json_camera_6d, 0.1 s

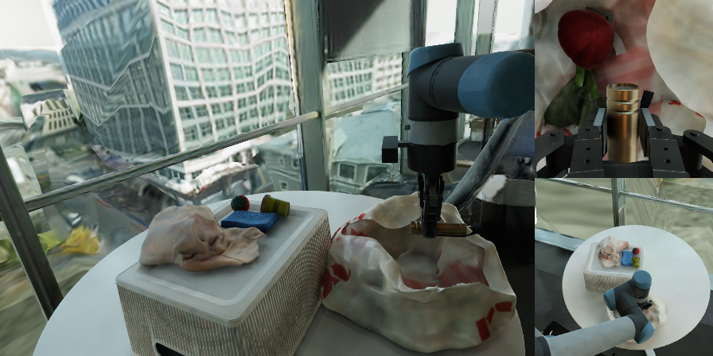R 294 83 580, 12 94 32, 35 -34 87, 24. Camera 471, -12 -94 -33
{"arm": {"position": [0.294, 0.083, 0.580], "rotation": [-0.927, -0.003, 0.375, 0.353, -0.340, 0.871], "gripper": 0.024}}

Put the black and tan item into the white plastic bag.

{"arm": {"position": [0.306, 0.159, 0.606], "rotation": [-0.928, -0.002, 0.372, 0.351, -0.341, 0.872], "gripper": 0.000}}
